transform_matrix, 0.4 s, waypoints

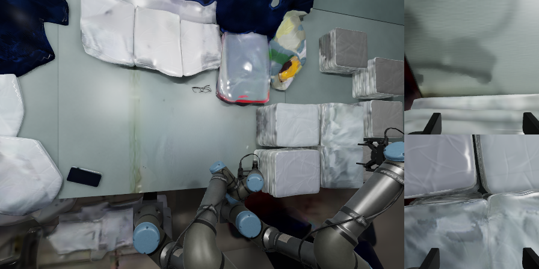R 359 -753 388, 0 0 -100, 99 -13 0, 87. L 230 -379 60, -1 -47 -88, 100 -3 0, 88. Camera 453 196 1081, 1 -23 -97, -1 -97 23
right matrix: 0.127 0.992 -0.003 0.359 0.992 -0.127 0.004 -0.753 0.003 -0.004 -1.000 0.388; gripper: 0.087
left matrix: 0.029 0.999 -0.014 0.230 0.881 -0.032 -0.472 -0.379 -0.472 0.001 -0.882 0.060; gripper: 0.088

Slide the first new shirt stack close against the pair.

right matrix: 0.126 0.992 -0.003 0.359 0.992 -0.126 0.005 -0.753 0.005 -0.003 -1.000 0.387; gripper: 0.088
left matrix: 0.027 1.000 -0.013 0.232 0.883 -0.030 -0.468 -0.380 -0.468 0.002 -0.883 0.059
